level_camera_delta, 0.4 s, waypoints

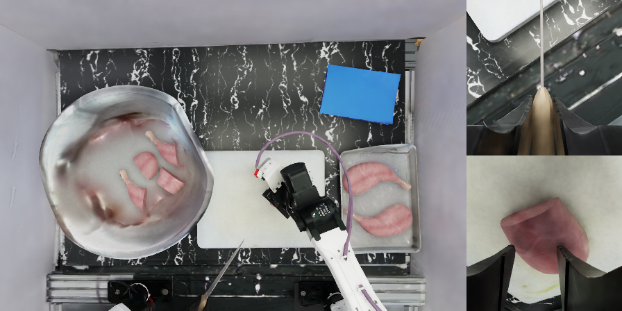R 147 789 -137, -26 96 6, 66 13 74, 46. L -92 747 -429, 41 64 65, 84 1 -54, 20. Camera 852, -1 100 -2, 100 1 0

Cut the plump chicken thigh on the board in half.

R515482490490543503455 L540495540499494500480
